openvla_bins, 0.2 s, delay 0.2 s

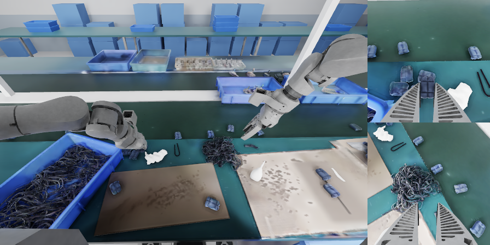R 280 49 672, -31 60 74, 44 -60 67, 44. L -203 114 692, 0 37 93, 100 0 0, 32. Base. Camera 596, 0 -75 -67

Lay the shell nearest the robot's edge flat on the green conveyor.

128 128 128 128 128 128 98 128 114 145 127 126 127 58 128 128 128
